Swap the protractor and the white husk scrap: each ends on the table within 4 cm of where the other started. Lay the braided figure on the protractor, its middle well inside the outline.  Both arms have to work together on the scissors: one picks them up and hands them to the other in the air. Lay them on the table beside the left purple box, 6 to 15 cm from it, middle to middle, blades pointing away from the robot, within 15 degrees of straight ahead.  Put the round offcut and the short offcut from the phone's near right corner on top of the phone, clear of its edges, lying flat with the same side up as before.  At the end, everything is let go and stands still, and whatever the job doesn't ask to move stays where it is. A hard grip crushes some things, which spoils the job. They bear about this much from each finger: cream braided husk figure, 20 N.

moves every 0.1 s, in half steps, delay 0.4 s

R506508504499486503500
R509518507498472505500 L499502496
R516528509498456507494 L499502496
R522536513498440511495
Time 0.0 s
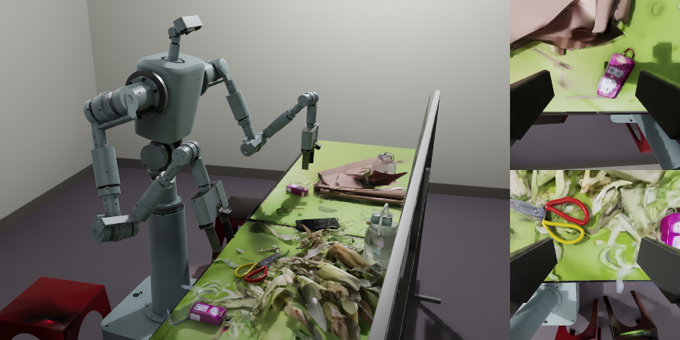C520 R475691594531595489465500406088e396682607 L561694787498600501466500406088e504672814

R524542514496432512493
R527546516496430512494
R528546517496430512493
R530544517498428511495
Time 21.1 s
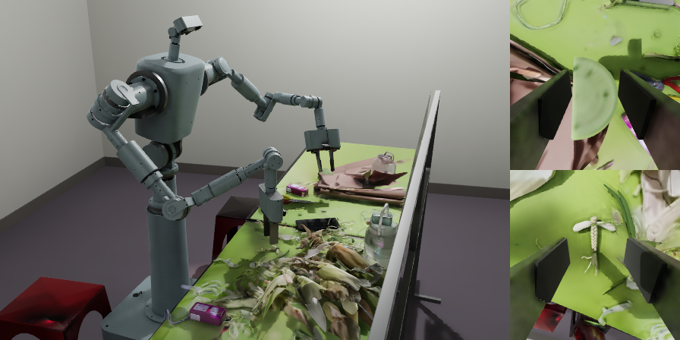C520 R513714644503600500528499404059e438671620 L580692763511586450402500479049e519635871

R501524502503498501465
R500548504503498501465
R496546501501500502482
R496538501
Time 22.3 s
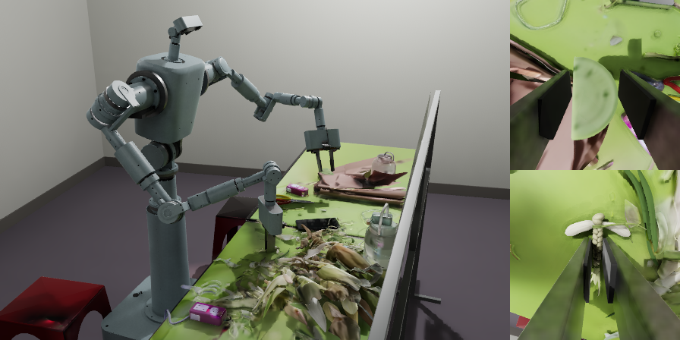C520 R512725644502600502529501404011e434674621 L580692763511586450402500479049e519635871

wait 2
R499478496 L487502483
R498456494 L474504465500502500500
R483438470500494500500 L452506439500506500500
R467422446500488500500 L439508422500506500500
R457444430499460498500 L431510410500506500500
R455472423499434498500 L424510402500508500500
R456490427500432500500 L422508399498508501500
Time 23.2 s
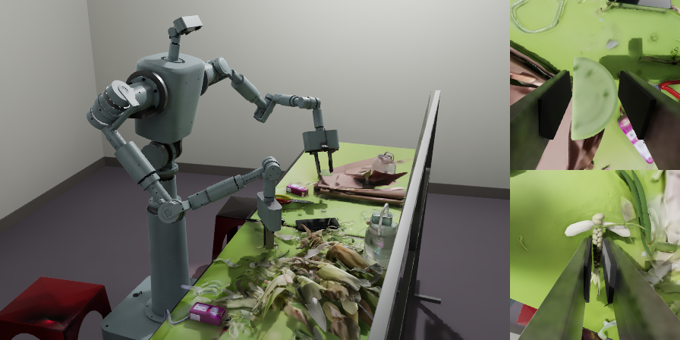C520 R510719643501600502531501405011e434673619 L577693758511586450402501480049e520637868

R460500432500432500500e457494430 L422508399498508501500
R458502432499430498500e452492434 L421510397500508500500e496556408
R459500436499430498500 L422510399500508500500e489558400
R460500438498436501500 L418508394498508501500
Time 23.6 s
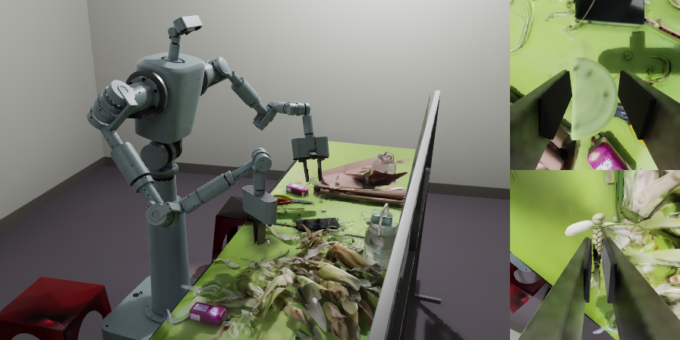C520 R502709628501600502562501422011e430671605 L562696739508586450401501484049e521646856

R464500443498444501500 L417508396499506503500
R474500458500460500500 L420508397498508501500
R483502472500474500500 L422510399500508500500e450556386
R493502486500486500500 L420510399500506500500e434560377
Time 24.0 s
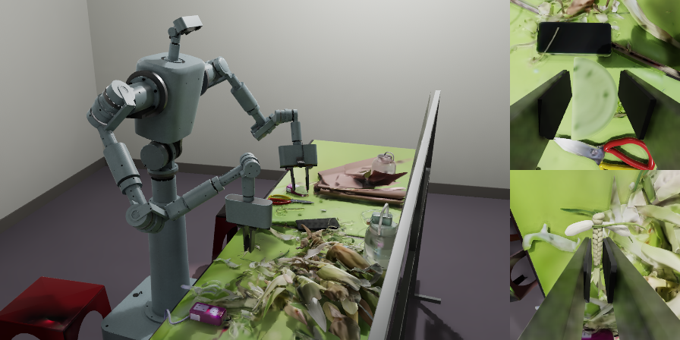C520 R494709615501600503594500466011e420668590 L545697717506586450401501490049e521656837

R497500497 L416504393497506503500
Re500508511 L418508398499508503500
Re500508513 L422508399500508500500e428526392
L422510399500508500500e415526391
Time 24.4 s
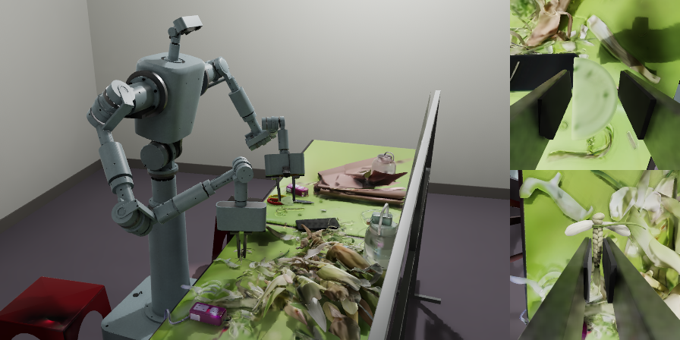C520 R489709607500600503600500493011e414666582 L532700699505587450400502494049e516664817

L418508398499506503500
L418508400498506501500
L424512402500506500500e443492414
L426536410e434494424
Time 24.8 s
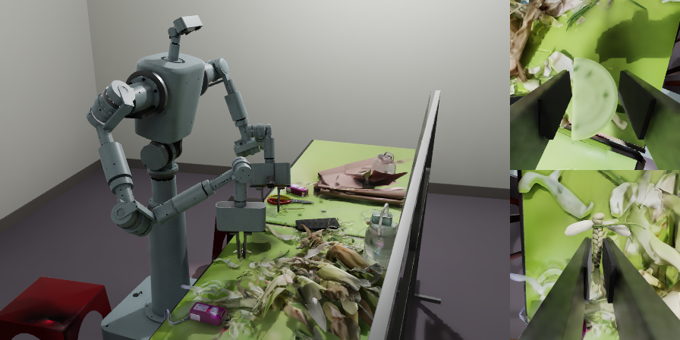C520 R489709606500600502600500494011e414666582 L515702678502587450400502499049e505670795

L430558415498504501500
L455572448
L476576475
L487554488e461510493
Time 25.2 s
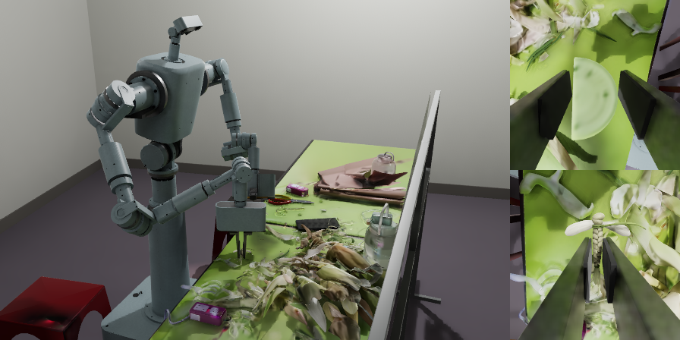C520 R489709606500600503600500494011e414666582 L496706653499586449400501504049e491670774

L496540501e465512498
Re502506510 L496518501
Re502506510 L498506501
hold
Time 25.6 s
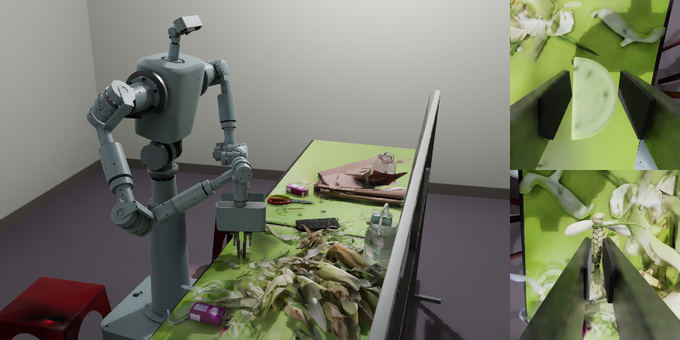C520 R489709606500600503600500494011e414666582 L488720643498586449400501505049e483670768

hold
hold
hold
L500500500500500500515
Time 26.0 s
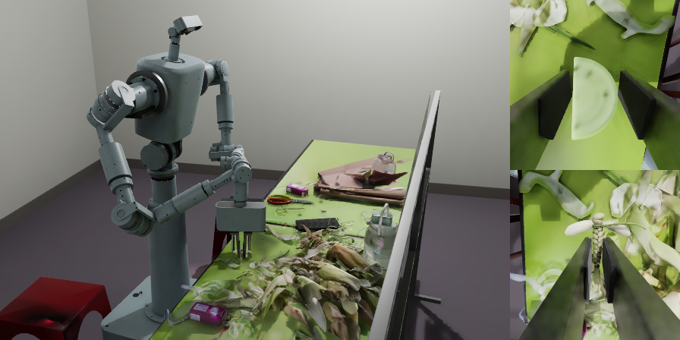C520 R489709606500600502600500494011e414667583 L488724643498586449400500505049e479671768

L501500502500500500515
L500498500500500500505
hold
L503478501e489500493
L503456503e492496490
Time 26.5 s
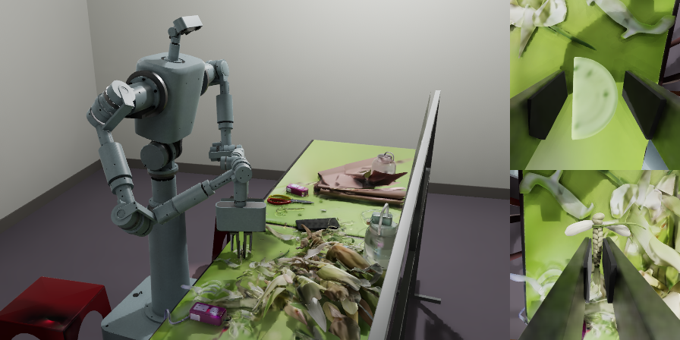C520 R489709606500600503600500494011e414667583 L488724643498586449400501505061e479671768

L535446519496496501500
L571444536492494501500
R501500519 L598466551491492499495
R501500538 L609486558489490500495
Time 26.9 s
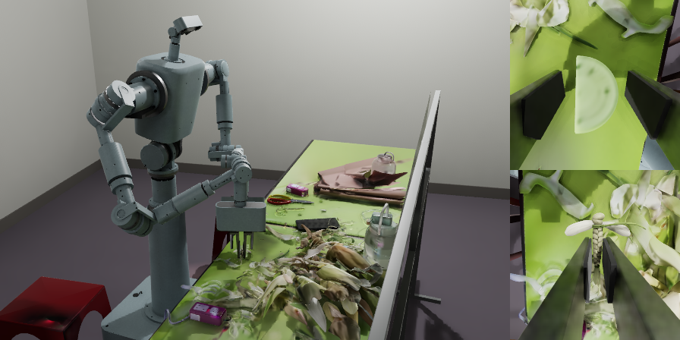C520 R489709606500600503600500494011e414667583 L488721643498586450400501506064e479671768

R499500566 L613496563489490500493
R498500588498500501500 L613500565491490499494
R498506605 L613500565491490499493e553502574
R500510615 L615500562489492500494e556496575
